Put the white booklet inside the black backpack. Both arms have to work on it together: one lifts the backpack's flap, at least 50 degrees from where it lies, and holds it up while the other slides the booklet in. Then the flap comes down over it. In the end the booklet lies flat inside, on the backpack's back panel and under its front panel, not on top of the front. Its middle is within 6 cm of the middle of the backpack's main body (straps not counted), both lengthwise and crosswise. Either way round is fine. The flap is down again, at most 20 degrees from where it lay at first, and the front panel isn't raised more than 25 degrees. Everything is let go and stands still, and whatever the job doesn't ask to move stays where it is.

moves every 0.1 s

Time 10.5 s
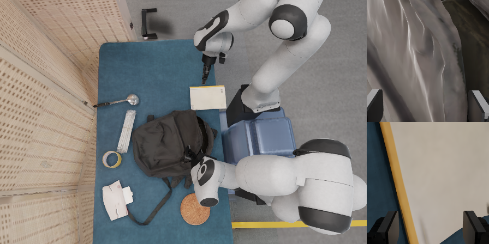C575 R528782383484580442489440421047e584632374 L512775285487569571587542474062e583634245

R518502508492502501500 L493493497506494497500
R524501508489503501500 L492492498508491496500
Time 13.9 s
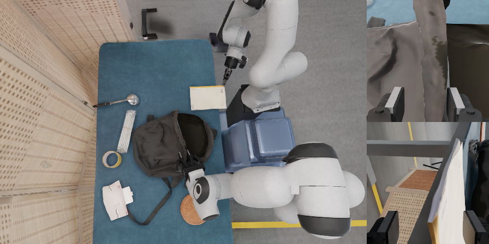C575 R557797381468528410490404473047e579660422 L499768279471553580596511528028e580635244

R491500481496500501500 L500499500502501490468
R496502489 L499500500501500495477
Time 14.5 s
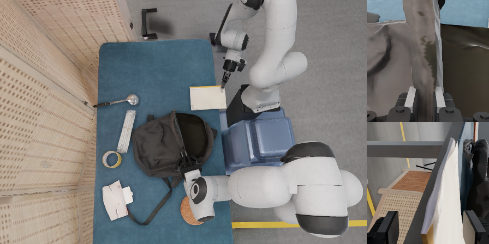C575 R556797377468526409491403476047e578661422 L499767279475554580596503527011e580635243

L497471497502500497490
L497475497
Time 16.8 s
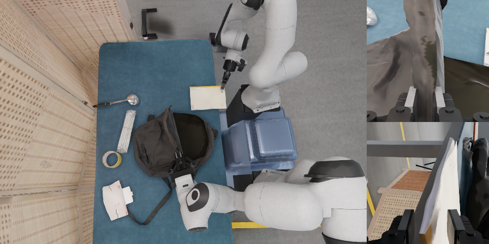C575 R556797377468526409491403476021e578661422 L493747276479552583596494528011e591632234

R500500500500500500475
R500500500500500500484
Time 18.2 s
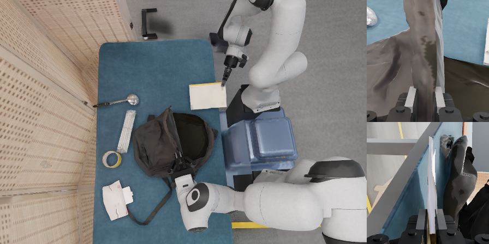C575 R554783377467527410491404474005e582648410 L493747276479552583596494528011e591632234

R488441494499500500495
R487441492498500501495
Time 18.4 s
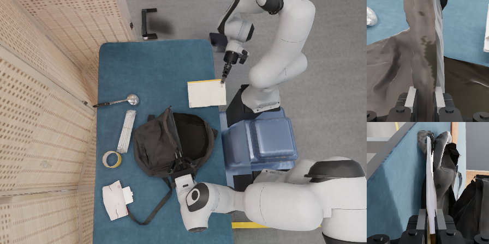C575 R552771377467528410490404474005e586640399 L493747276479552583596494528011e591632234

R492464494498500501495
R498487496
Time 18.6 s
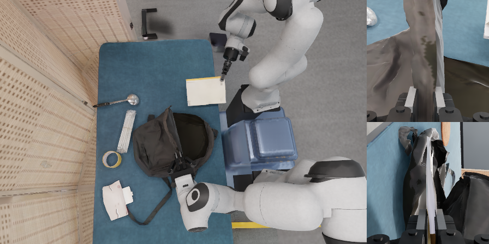C575 R550765376467528410490404474005e589636392 L493747276479552583596494528011e591632234

R501501497
R500498499
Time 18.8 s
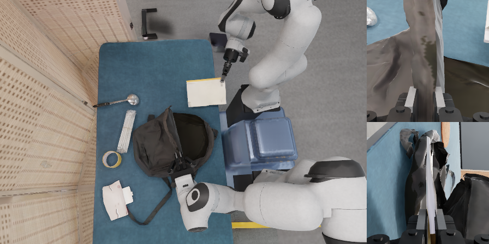C575 R551767375467527410490404475005e588637393 L493747276479552583596494528011e591632234

R499494501
R500494499
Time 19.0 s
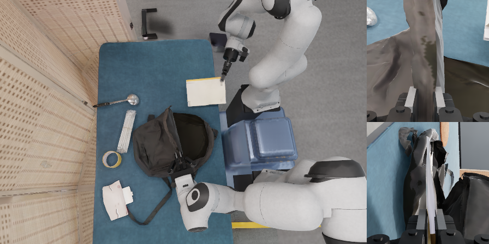C575 R550766376467527409490404475005e588637393 L493747276479552583596494528011e591632234

R500497498
hold
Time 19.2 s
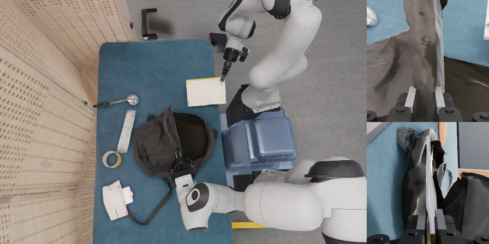C575 R551765375467526409491403476005e588637393 L493747276479552583596494528011e591632234

hold
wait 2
R496493490498497494495
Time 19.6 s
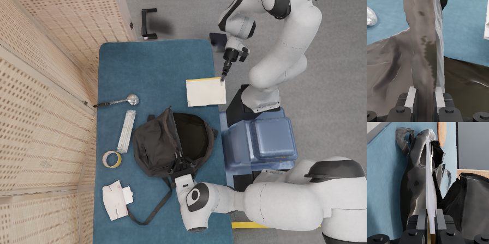C575 R550765375468526409489403477005e588637392 L493747276479552583596494528011e591632234

R491487479495494487495
R487485470495492485495
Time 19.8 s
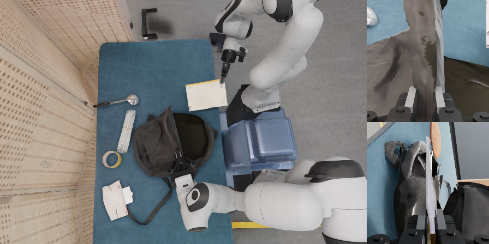C575 R549762369476525406480404479005e587636389 L493747276479552583596494528011e591632234

R485487470495494485495
R492493483496498491495
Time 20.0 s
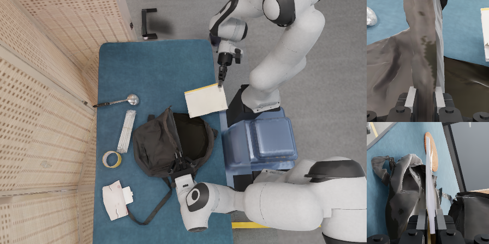C575 R546759364482524405472406482005e586635385 L493747276479552583596494528011e591632234

R492496482498498495495
R490496475498499494495
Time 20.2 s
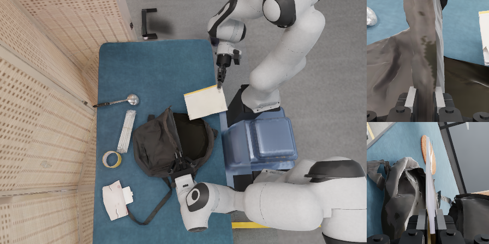C575 R545758360484523404469407483005e585634384 L493747276479552583596494528011e591632234

R487494466498497493495
R488498466499498496495
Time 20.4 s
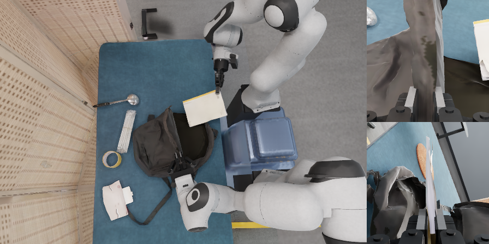C575 R542757353488522403465408484005e585634381 L493747276479552583596494528011e591632234

R489502469
R491504467
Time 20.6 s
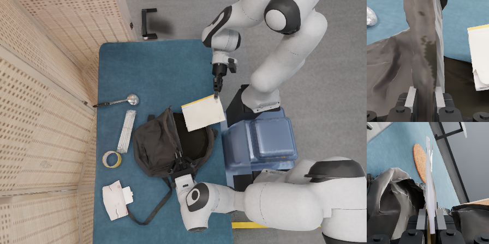C575 R540758346488521403465408484005e584633378 L493747276479552583596494528011e591632234

R490504466
R489504467
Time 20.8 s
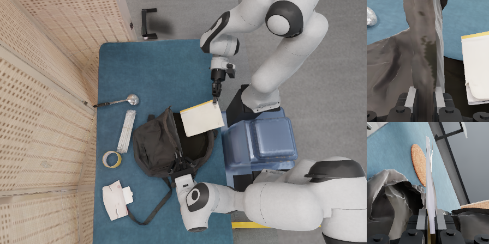C575 R538758339488521403465408484005e583633376 L493747276479552583596494528011e591632234

R490505468
R485508470
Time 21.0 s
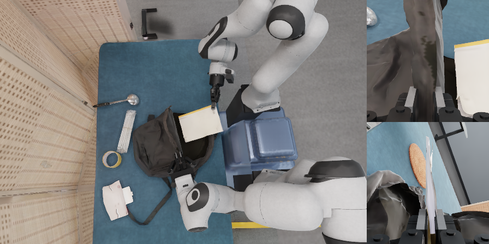C575 R536759332488522403465408484005e581633374 L493747276479552583596494528011e591632234

R479510473
R476512476
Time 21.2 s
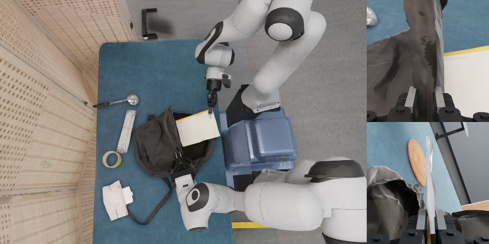C575 R532761327488522403465408484005e578634374 L493747276479552583596494528011e591632234

R474514480
R472515483
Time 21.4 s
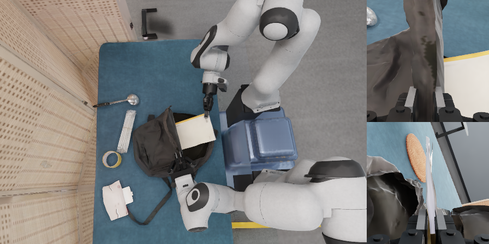C575 R527763323488522403465408484005e573636376 L493747276479552583596494528011e591632234

R471515484
R471515484
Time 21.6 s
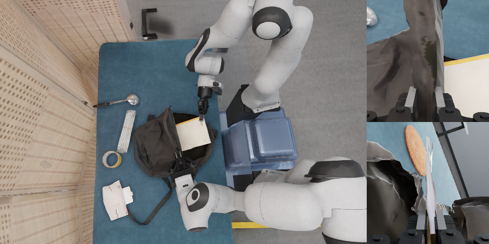C575 R521766320488522403465408484005e567639379 L493747276479552583596494528011e591632234

R471514486
R474513488
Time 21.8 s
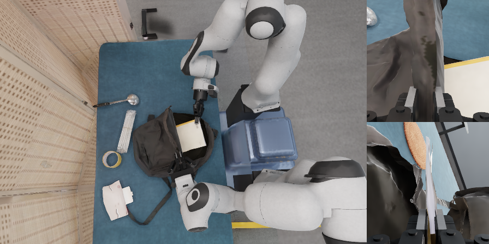C575 R515769317488522403465408484005e562642380 L493747276479552583596494528011e591632234

R482509493
R486507495
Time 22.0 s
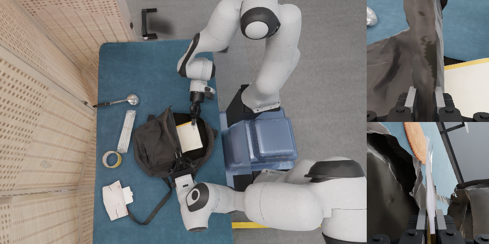C575 R512770316487522403465408484005e559644382 L493747276479552583596494528011e591632234

R486506496
R486507494
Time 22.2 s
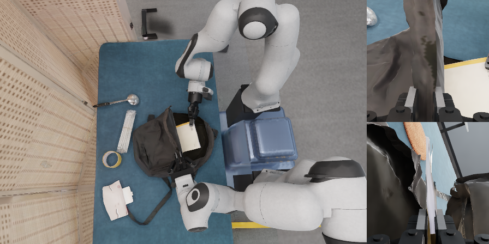C575 R509771315487522403465408484005e558645382 L493747276479552583596494528011e591632234

R489507495
R492505497
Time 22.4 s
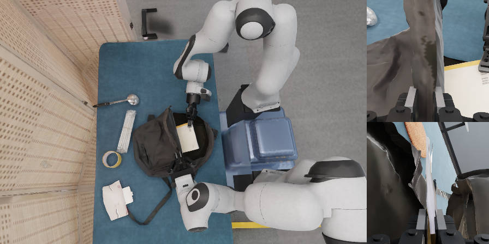C575 R507772314487522403465408484005e556646383 L493747276479552583596494528011e591632234

R492504498
R492504497
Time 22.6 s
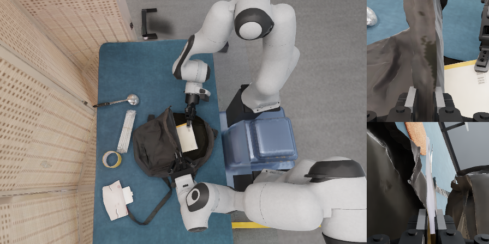C575 R505773314487522403465408484005e555647383 L493747276479552583596494528011e591632234

R493504496
R493504497
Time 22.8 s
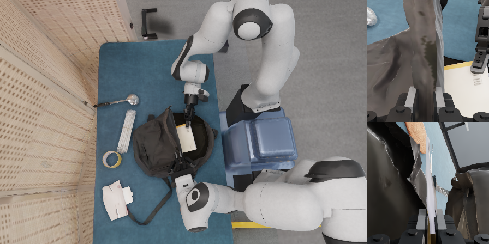C575 R504773313487522403465408484005e554648383 L493747276479552583596494528011e591632234

R495504498
R497503499
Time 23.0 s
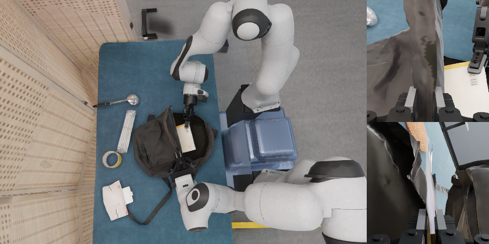C575 R503774313487522403465408484005e554648383 L493747276479552583596494528011e591632234

R499502499
hold
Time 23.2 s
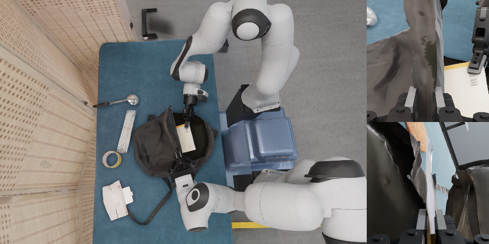C575 R503774313487522403465408484005e553648383 L493747276479552583596494528011e591632234

hold
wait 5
R500501499505498506537
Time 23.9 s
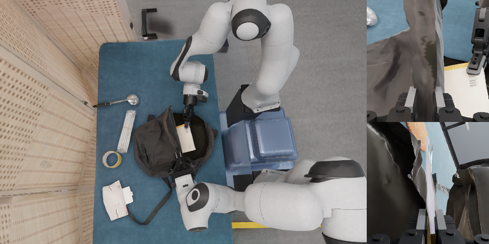C575 R503774313487523403466407483006e554648383 L493747276479552583596494528011e591632234

R500503498509496512537
R500503496512496512535
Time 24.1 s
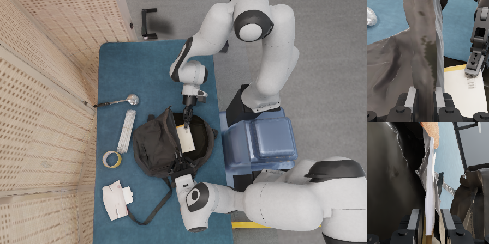C575 R503775312488529405476406475020e555647381 L493747276479552583596494528011e591632234

R501504496513496511527
R502507498514496510518
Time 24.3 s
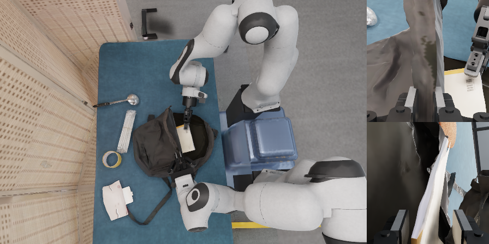C575 R503776312489537408484408465037e557644377 L493747276479552583596494528011e591632234

R501508498515496509509
R501510499516497505500
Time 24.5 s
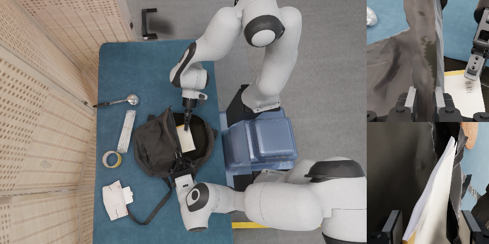C575 R503778312489547412491412454042e559642373 L493747276479552583596494528011e591632234

R501511498517498502500
R501512499518499500500
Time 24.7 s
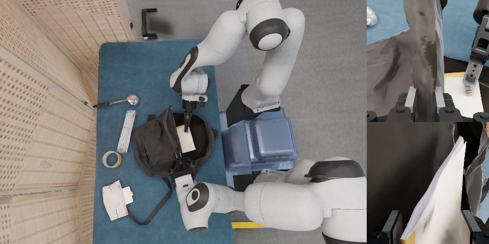C575 R503781311489558419492418443042e561640369 L493747276479552583596494528011e591632234

R501514499518500498500
R501516499518501497500
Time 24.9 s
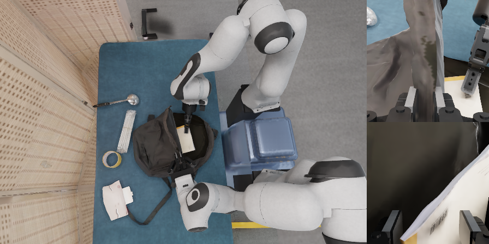C575 R503784311490568427491427433042e562640365 L493747276479552583596494528011e591632234

R500517500518501497500
R499510500510500499500
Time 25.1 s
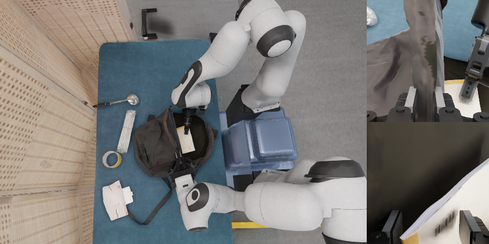C575 R503787310491576436489435424042e562640363 L493747276479552583596494528011e591632234

R499503500
R500499512
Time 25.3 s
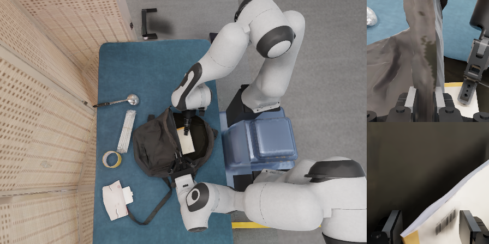C575 R503787311491577436489436424042e561640363 L493747276479552583596494528011e591632234

R502499518501500500500
R505494523503499499500
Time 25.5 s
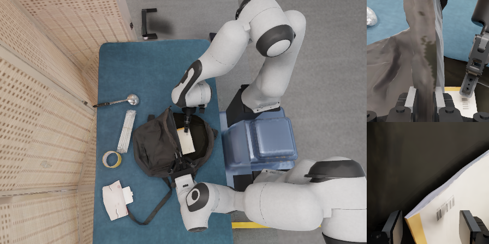C575 R503787315491577437489437423042e563639363 L493747276479552583596494528011e591632234

R505488526503500499500
R506480528503500499500
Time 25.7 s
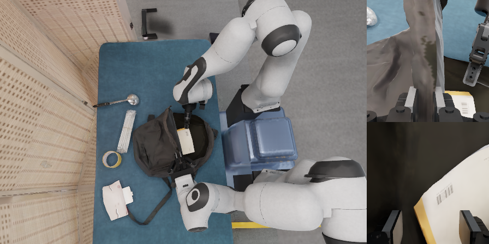C575 R504784321491579439489439422042e568637363 L493747276479552583596494528011e591632234

R507477528503499499500
R506476524504499499500
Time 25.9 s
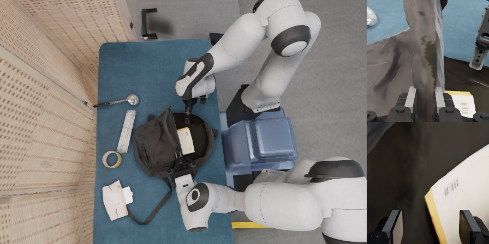C575 R504779326492580441489441420042e575634361 L493747276479552583596494528011e591632234

R506479526503500499500 L506507502499500503490
R507482529503500499500 L511515504498500506490
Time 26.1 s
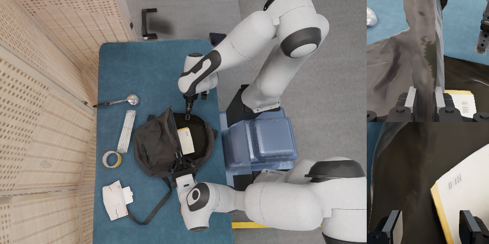C575 R505775331492582443489443419042e581632360 L494749276478552582596497528011e591632234

R506483530 L514519505498500507490
R506483529502500499500 L511518505498500506490
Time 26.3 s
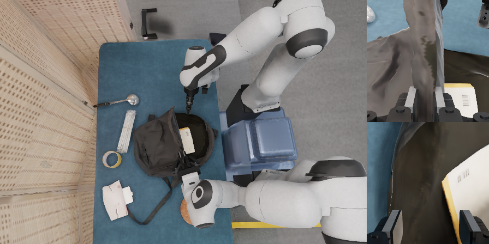C575 R506772338492583444488444418042e586631359 L497753277475552582596502528011e591632234

R506483528 L509517504498500506490
R507485528502499499500 L508518504498500506490
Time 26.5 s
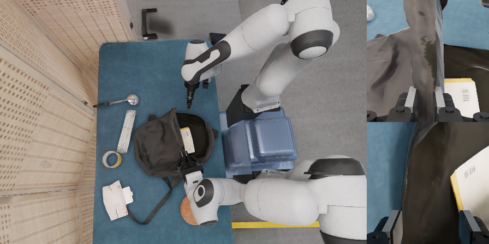C575 R507768343492583445488445418042e590631358 L499756278473552581596507528011e590632235

R505491517 L505512502499500504490
R504494513 L503509501499500503490
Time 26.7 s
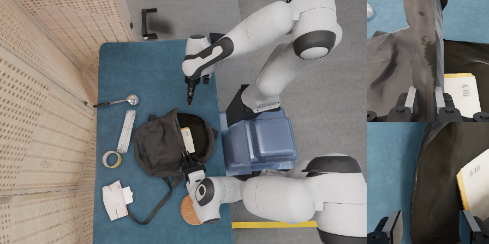C575 R507767347493584446489445417042e592630358 L500759279472552580596510527011e589632236

R504494512501500500500 L503508501499500504490
R504492516 L504510502499499504490
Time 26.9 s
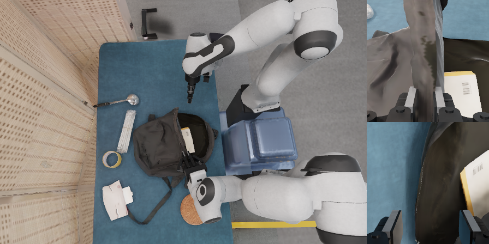C575 R507765350492584446489446417042e593630357 L501760279470552580595513528011e588632237

R504493512 L503509502
R504496509 L501507501499500502490
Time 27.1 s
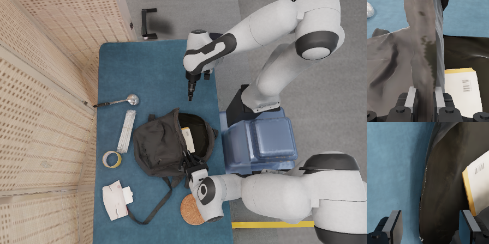C575 R508764352492584446489446417042e595630357 L502762279469552580595514528011e588632237

R503496508501500499500 L501506500
R503496507 L501505500
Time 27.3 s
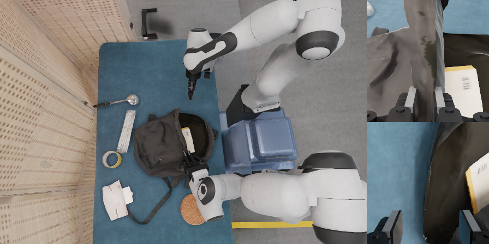C575 R508763353493584447488446416042e595630357 L502763279469552579595515528011e587632238

R502495507 L502505501500500502490
R502496508 L502505501
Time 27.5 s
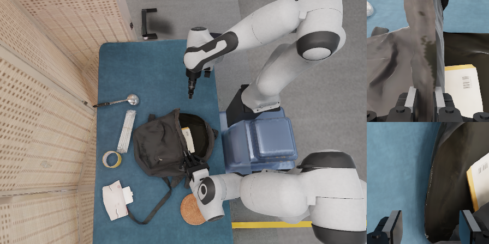C575 R508763354493585447488447416042e596630357 L502763279468552579595516528011e586633238

R502497507 L502505501
R502498503 L500503500
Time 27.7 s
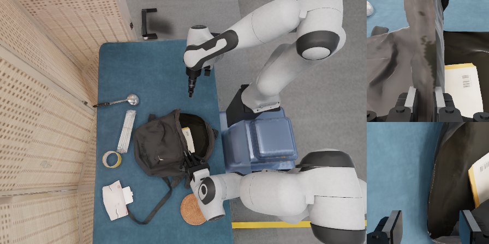C575 R509762355493585447488447416042e596630357 L503764279468551579595517528011e586633239

R502499501
R502499501
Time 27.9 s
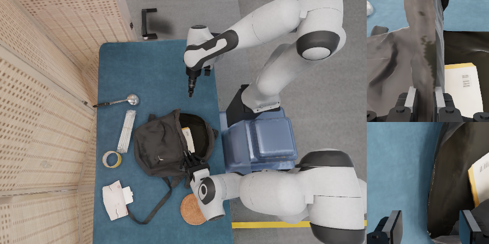C575 R509762355493585447488447416042e596630357 L503764279468551579595516528011e586633239

R502500501
R502500501
hold
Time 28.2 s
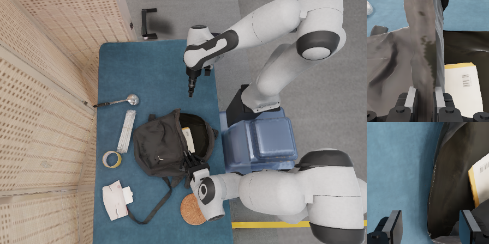C575 R509762356493585447488447416042e596630357 L503764280468551579595516528011e586633239

hold
hold
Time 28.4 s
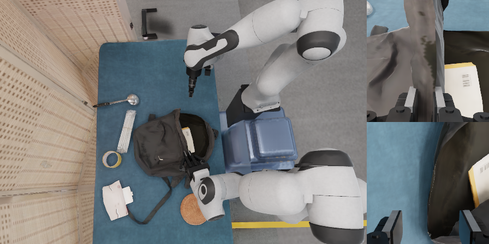C575 R509762356493585447488447416042e596630357 L503764280468551580595517528011e585633239

hold
hold
L499498499499500505535
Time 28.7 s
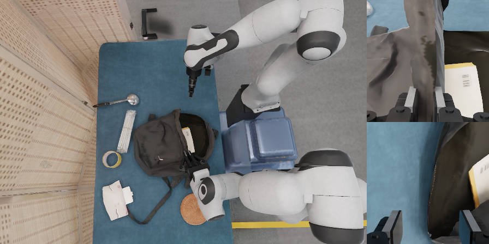C575 R509762356493585447488447416042e596630357 L502764279467551579595518527011e586633239

L499496499498500508535
L502499500497501510534
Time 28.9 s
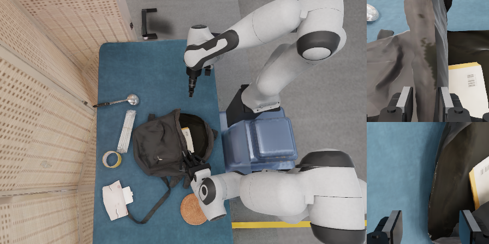C575 R509762356493585447488447416042e596630357 L502764279464550579593525526024e586633239

L505503502496504511526
L511507505494509510518
